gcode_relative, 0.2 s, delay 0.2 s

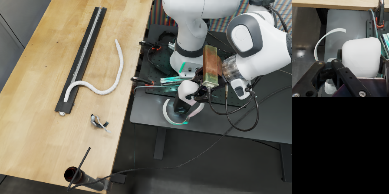R 236 24 187, 6 -59 -80, -100 -8 -1, 57. Camera 645 -53 887, -44 -9 -89, -21 98 0

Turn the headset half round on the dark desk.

G91 G1 X-0.1 Y0.2 Z-0.6 A0.0 B0.0 C0.0 S16.1
